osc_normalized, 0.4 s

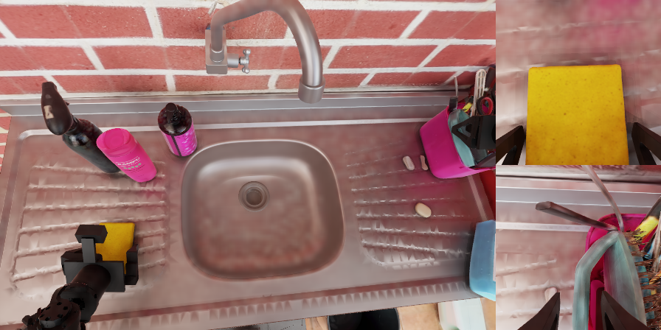R 567 -486 146, 49 -1 -87, -1 -100 1, 33. L 386 306 14, 56 -7 -82, -12 -99 0, 89. Camera 349 82 662, 30 -13 -94, -10 -99 10

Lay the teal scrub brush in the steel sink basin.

[0.000, 0.005, -0.078, 0.000, 0.007, 0.004, 0.28, -0.001, -0.004, 0.003, 0.001, -0.003, 0.005, -0.98]
